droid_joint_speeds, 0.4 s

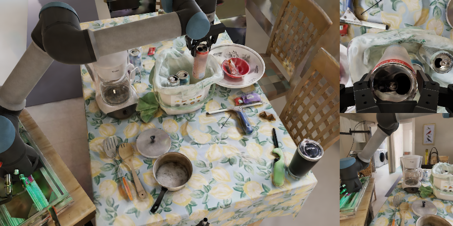R joints -201 -45 42 -87 -90 86, 785 -160 346, -1 0 -100, -96 29 1, 52. Camera 69 -816 1141, 41 48 -78, 77 -64 0

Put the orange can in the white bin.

[0.00, 0.07, 0.36, -0.43, 0.00, 0.00, 0.39]
